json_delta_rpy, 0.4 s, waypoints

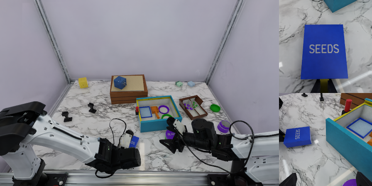R 176 -132 96, 46 76 -45, 85 -53 -3, 81. L 124 54 33, 61 -22 -77, -36 -93 -2, 12. Camera -180 1 658, 76 -1 -64, 0 -100 1

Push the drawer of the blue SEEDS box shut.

{"left": {"position": {"x": 3.6, "y": -18.8, "z": 5.6}, "rotation": {"roll": -5.1, "pitch": -0.8, "yaw": 1.9}, "grip": 0.00}}
